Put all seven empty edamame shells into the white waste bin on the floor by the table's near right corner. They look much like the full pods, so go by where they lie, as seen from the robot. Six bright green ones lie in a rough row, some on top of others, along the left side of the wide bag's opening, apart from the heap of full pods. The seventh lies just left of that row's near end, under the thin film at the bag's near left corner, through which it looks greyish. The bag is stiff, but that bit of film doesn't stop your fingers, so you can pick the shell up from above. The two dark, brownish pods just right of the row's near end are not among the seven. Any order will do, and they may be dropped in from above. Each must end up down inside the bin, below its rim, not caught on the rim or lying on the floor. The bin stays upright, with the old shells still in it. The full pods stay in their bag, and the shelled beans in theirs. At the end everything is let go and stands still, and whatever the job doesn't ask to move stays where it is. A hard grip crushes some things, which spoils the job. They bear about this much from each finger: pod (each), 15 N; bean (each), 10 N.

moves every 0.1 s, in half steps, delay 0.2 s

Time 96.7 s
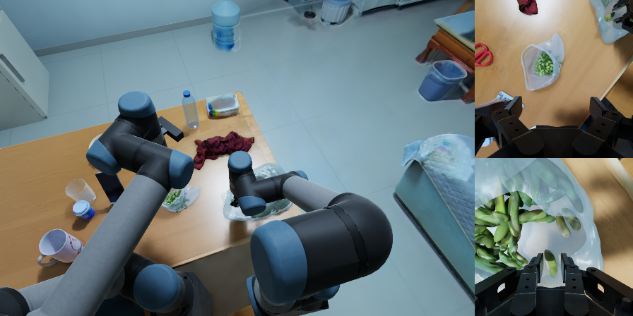C556 R501747362501600500463501407024 L440684360498600498577500436085

hold
hold
hold
hold
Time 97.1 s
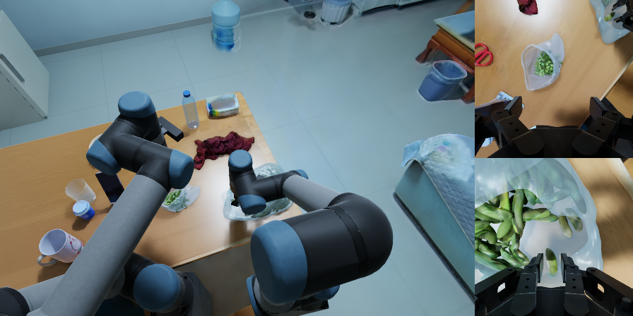C556 R501747363500600500467500406024 L440684360498600498577500436085

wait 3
R501506498500496500500
R501512498500492500500
R503524499500486500500
R503538499500482500500
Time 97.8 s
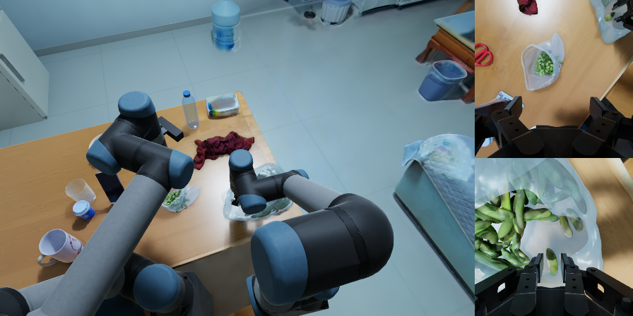C556 R501746363500600500468500405024 L440684360498600498577500436085

R503540499500484500500
R504540498500486500500
R502530497498492499500
R502522497
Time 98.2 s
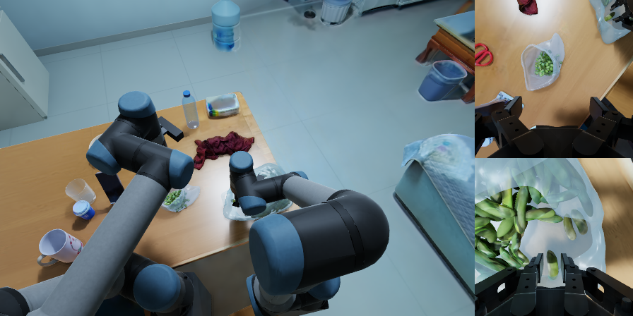C556 R502749363500600501473500404024 L440684360498600498577500436085

R502514497
R502510497
R502506497
R502506497
